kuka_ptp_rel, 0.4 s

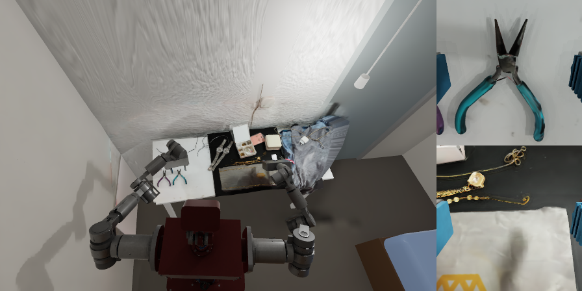R joints 138 -68 52 84 28 -77 -154, 557 -373 86, 61 8 -79, 13 -99 0, 73. L joints -142 -100 137 -50 -30 94 -57, 501 195 40, 0 0 -100, 27 -96 0, 74. Camera -122 -37 1321, 54 -1 -84, 2 -100 3

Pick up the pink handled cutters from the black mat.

R: PTP_REL {A1 -3.26, A2 7.31, A3 7.00, A4 -2.49, A5 2.03, A6 5.06, A7 -4.59}
R: GRIP(74.0)
L: GRIP(73.7)
